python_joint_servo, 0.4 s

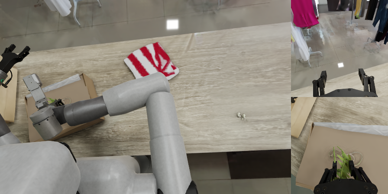R joints 79 -5 -83 -103 137 8 -78, 301 245 201, 42 50 -76, 51 -82 -26, 28. L joints -12 34 -21 -99 -24 45 -34, 563 412 226, 93 -25 -27, -25 -97 5, 72. Camera 124 -220 865, 26 11 -96, -3 -99 -12
right.servo_j([1.385, -0.086, -1.452, -1.806, 2.383, 0.134, -1.361])
right.gripper.move(0.028)
left.servo_j([-0.203, 0.602, -0.366, -1.722, -0.416, 0.790, -0.600])
left.gripper.move(0.072)

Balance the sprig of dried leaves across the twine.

right.servo_j([1.409, -0.102, -1.480, -1.776, 2.382, 0.128, -1.333])
right.gripper.move(0.027)
